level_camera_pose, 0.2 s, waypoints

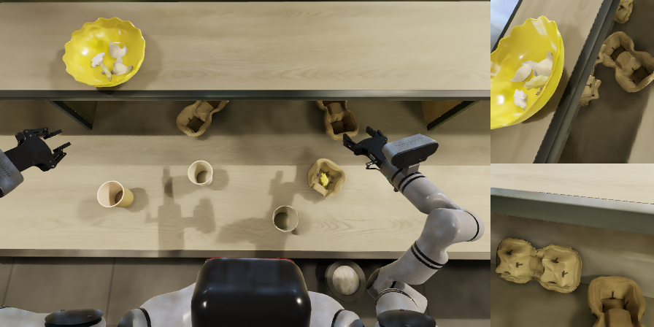R 308 675 285, -23 56 79, 96 -2 29, 64. L -413 532 215, 19 70 69, 39 59 -71, 26. Camera 858, -1 96 29, 100 1 0
R577669321477556579596498529064 L397633304519570569539559429026

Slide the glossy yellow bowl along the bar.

L395622316512575565518563425026
